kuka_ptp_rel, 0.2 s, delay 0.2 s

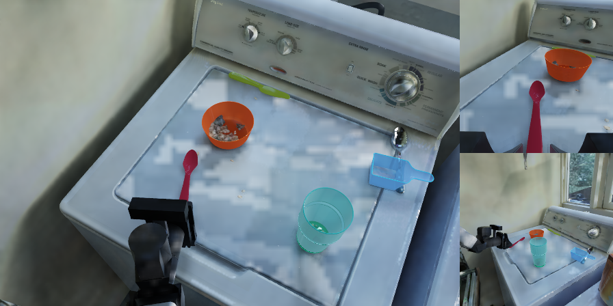R joints 39 101 40 44 13 1, 381 258 26, 87 41 -27, 43 -90 5, 34. Camera 146 -3 756, 47 28 -84, 51 -86 -1

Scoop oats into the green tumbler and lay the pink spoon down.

PTP_REL {A1 -0.01, A2 -4.99, A3 3.31, A4 -11.10, A5 -0.57, A6 0.71}
GRIP(55.6)
